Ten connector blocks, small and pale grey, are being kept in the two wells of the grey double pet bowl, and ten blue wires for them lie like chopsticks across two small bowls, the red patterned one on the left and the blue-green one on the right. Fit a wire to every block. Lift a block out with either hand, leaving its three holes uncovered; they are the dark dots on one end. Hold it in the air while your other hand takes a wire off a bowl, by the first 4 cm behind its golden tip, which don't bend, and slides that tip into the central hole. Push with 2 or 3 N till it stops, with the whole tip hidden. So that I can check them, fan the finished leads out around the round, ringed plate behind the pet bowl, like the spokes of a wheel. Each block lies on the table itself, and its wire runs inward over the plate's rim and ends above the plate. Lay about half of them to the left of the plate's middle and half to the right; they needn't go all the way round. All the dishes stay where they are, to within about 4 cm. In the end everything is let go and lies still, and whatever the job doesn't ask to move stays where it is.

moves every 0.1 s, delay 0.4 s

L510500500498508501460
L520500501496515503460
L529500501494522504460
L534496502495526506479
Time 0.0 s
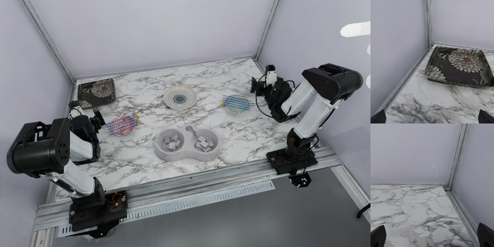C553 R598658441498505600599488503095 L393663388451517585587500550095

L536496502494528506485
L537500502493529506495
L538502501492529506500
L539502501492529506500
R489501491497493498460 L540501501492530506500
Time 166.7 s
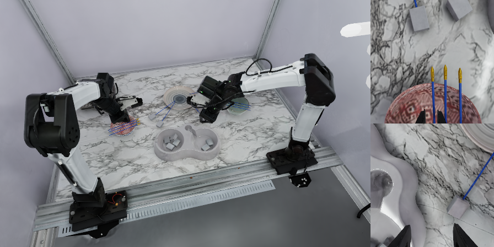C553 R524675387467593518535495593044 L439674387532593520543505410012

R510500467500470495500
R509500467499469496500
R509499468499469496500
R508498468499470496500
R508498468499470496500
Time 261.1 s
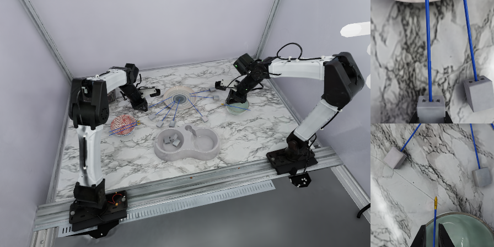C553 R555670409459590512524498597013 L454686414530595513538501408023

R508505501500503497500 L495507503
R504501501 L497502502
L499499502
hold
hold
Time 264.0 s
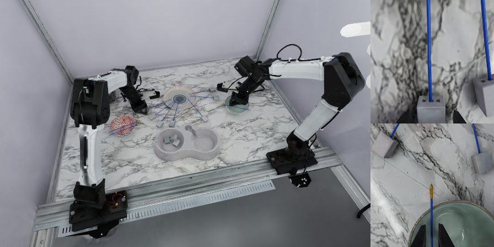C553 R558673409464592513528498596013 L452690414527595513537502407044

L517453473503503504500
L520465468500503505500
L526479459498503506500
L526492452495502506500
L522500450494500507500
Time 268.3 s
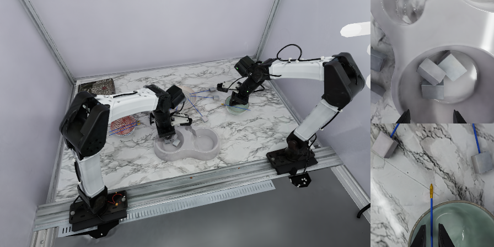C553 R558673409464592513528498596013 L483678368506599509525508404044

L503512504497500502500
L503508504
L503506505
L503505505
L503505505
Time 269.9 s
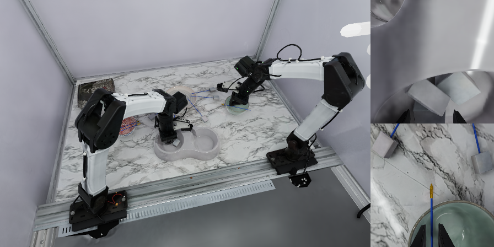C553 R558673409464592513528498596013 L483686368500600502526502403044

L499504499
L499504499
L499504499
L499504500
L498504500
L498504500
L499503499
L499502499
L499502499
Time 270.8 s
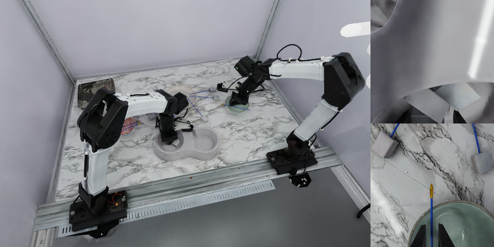C553 R558673409464592513528498596013 L484687368499600501525502403044

L498502499
L498502499
L498502499
L498502499
L498501499
L498501499
L498501499
L498501499499500501473
L498500499499500501473
L499499499499500501482
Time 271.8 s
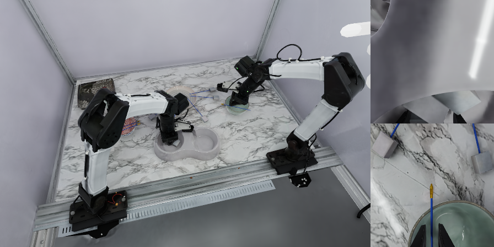C553 R558673409464592513528498596013 L484688368499600502525502403044

L499499498498500500487
L500499498498500500487
L500499499498500500487
hold
hold
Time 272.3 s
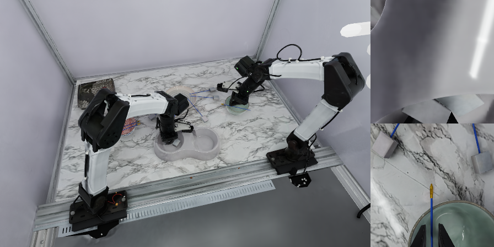C553 R558673409464592513528498596013 L484688368498600502525503403031

L500485501503500498490
L501472501506500495490
L500456501510500492490
L500441501513500489490
L500439501514500488490
L501446500512500489490
L500468498508500493490
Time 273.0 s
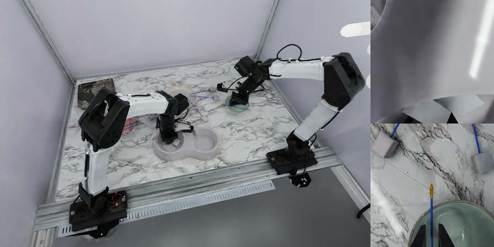C553 R558673409464592513528498596013 L484687368499600503525503403031

L499484496504500497490
L499491496
L499491497502500498490
L500490497502500498490
L500491497503500498490
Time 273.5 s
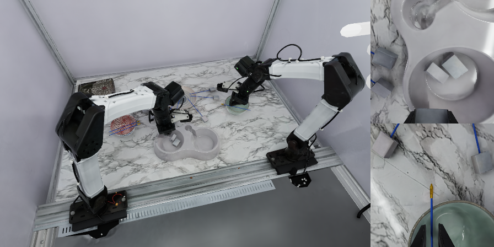C553 R558673409464592513528498596013 L484672369509599514527511404031

L500491498503500498490
L501491499503500498490
L503493501502501498490
L503497501
L502500501
L502501501
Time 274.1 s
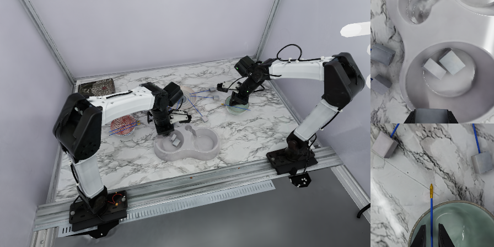C553 R558673409464592513528498596013 L483670368510598515527512404031

L502501501
L501501501
L501501501
L501500502
L502500501
L502500501
L502501501
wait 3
L491501509499492499490
L482502517498484499490
L474503524497477498490
L469503528496473498490
L470503528496472498490
L472501527496472498490
L471501524495471498490
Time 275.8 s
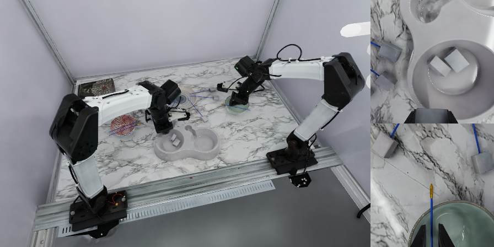C553 R558673409464592513528498596013 L479670371509598516535512407031

L470501523494471498490
L468501522494470498490
L468501521493470498490
L468501520493470498490
L469501520493471498490
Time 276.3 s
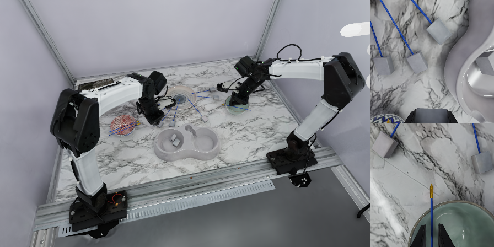C553 R558673409464592513528498596013 L468670384506598518563510423031

L469502519493471498490
L468502519492471498490
L468502519492470498490
L468502518492470498490
L468503517492470498490
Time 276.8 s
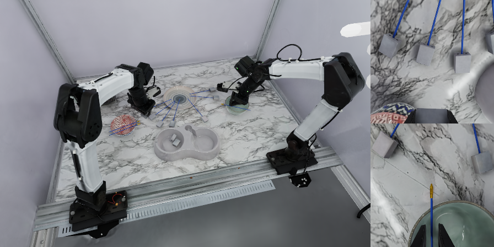C553 R558673409464592513528498596013 L457670395503599516585506448031

L468503515492470498490
L468503516492470498490
L468503516492470498490
L469508514492470497490
L471514512491470497490
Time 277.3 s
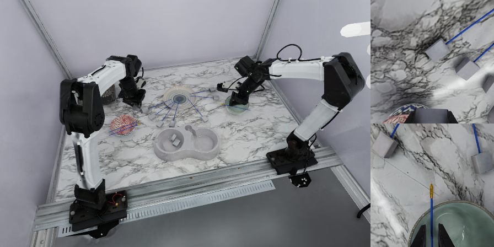C553 R558673409464592513528498596013 L446670406500599513598502479031

L476524507491470497490
L481532504491469497490
L490538498491469497490
L495540497493469497490
L498540498494476498490
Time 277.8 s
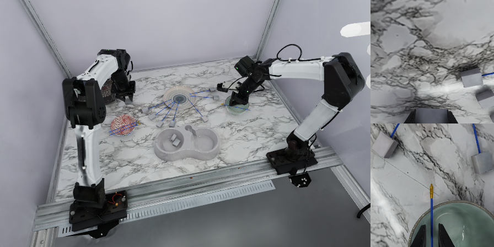C553 R558673409464592513528498596013 L434672416499599510599500512031

L499542497493483499490
L498533497493489500490
L498524495494493500490
L498512495496495500490
L498504497498496500490
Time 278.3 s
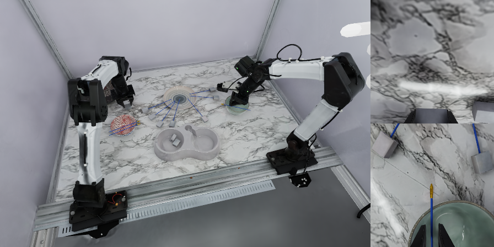C553 R558673409464592513528498596013 L432684417499600504592499540031

L498503497498497500490
L498503496498497500490
L498502497498497500518
L498502497498498500518
L498502497498499500516
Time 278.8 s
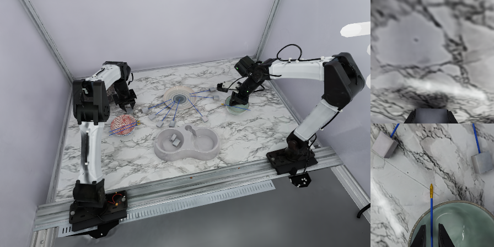C553 R558673409464592513528498596013 L432689417499600500590501543031

L498502497
L499502497
L500501498
hold
hold
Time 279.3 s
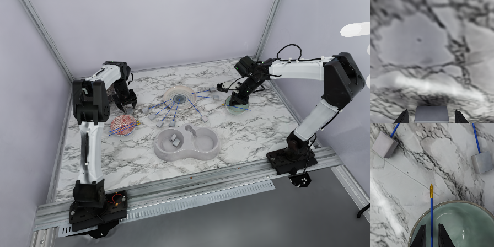C553 R558673409464592513528498596013 L432690417499600500589501545048

hold
L500484500503500500500
L500469501507500499500
L500467501508506500500
L500465501509512500500
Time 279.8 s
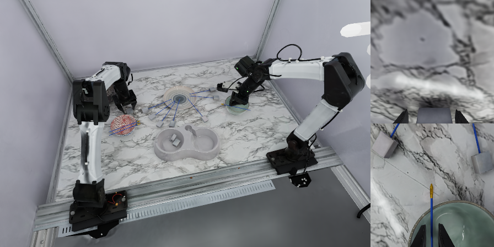C553 R558673409464592513528498596013 L432690416499600498589502545048

L500468501509520500500
L500476500508525501500
L500482500507528501500
L499485501507529501500
L500483504509530501500
L500481504510530501500
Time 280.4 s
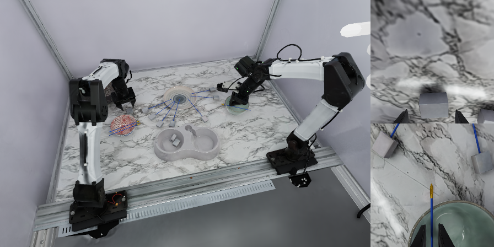C553 R558673409464592513528498596013 L432684416500600502594500535048

L500480505511531500500
L500481505511531500500
L500482506511531500500
L500484505510531500500
L501484505510531500500
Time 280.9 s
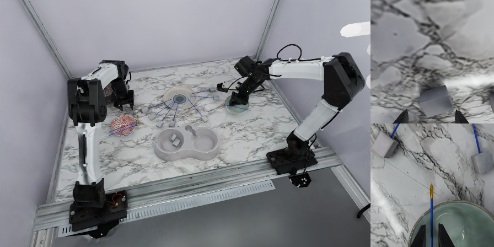C553 R558673409464592513528498596013 L432685414501600503600499504048

L501483505510531500500
L501483504511531500500
L501482505511531500500
L501483504511532500500
L502483506511532500500
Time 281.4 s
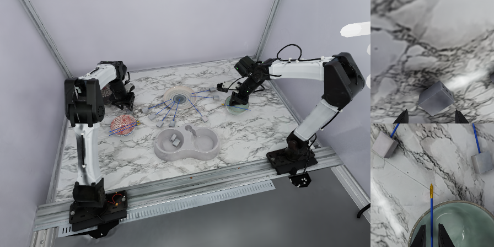C553 R558673409464592513528498596013 L431685413504600506596498471048

L502484504511532500500
L502484504510531500500
L502484504510531500500
L502483504511531500500
L503484503511531500500
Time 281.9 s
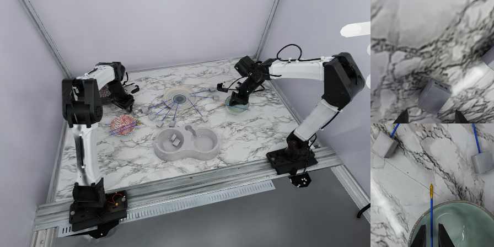C553 R558673409464592513528498596013 L431685413507599508581499441048

L503484502510531500500
L503483504510524499500
L503483505509516499500
L502483505508510499500
L502483504507506499500
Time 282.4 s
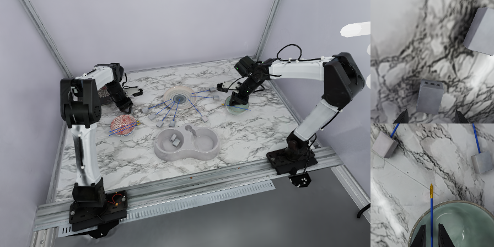C553 R558673409464592513528498596013 L431686412510599508557501418048

L502483504506504498500
L502483504506503498500
L502484503506502498500
L502489503505501499500
L501496501
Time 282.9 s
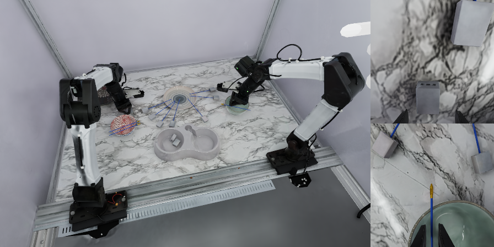C553 R558673409464592513528498596013 L431686412512599509547503412048

L501502501
L501506499
L500505499
L500505499
L500504499
